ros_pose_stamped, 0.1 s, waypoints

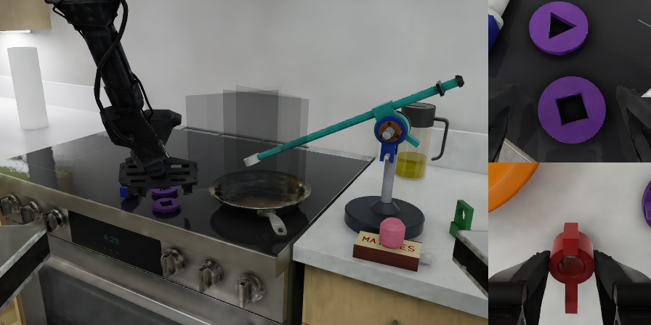R 369 -581 25, 1 -2 -100, 76 65 -1, 33. L 552 176 39, 78 4 -63, 5 -100 0, 77. Camera -290 7 397, 94 0 -33, 0 -100 0
right_pose: {position: {x: 0.3694, y: -0.5809, z: 0.0251}, orientation: {x: 0.418, y: 0.909, z: -0.008, w: 0.010}}
right_gripper: {position: 0.0325}
left_pose: {position: {x: 0.5521, y: 0.1756, z: 0.0392}, orientation: {x: -0.901, y: -0.022, z: -0.433, w: 0.011}}
left_gripper: {position: 0.0769}

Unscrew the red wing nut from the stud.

right_pose: {position: {x: 0.3658, y: -0.5780, z: 0.0157}, orientation: {x: 0.418, y: 0.908, z: -0.004, w: -0.002}}
right_gripper: {position: 0.0527}
left_pose: {position: {x: 0.5526, y: 0.1758, z: 0.0390}, orientation: {x: -0.900, y: -0.025, z: -0.435, w: 0.009}}
left_gripper: {position: 0.0780}
